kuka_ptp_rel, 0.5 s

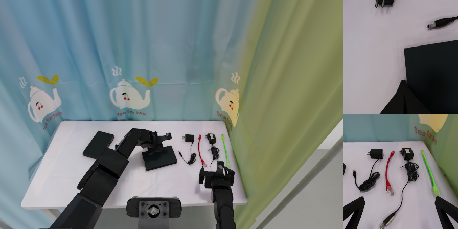R joints 4 5 -1 -105 -4 -1 32, 447 -234 81, 94 -2 -35, -2 -100 0, 99. L joints 52 -2 -33 37 -8 -53 -27, 609 10 21, 33 -45 -83, -94 -21 -26, 0. Camera -51 -20 901, 72 -2 -70, 0 -100 3

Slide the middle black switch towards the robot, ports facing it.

L: PTP_REL {A1 -0.20, A2 0.05, A3 -0.81, A4 1.10, A5 -0.03, A6 -2.07, A7 0.21}
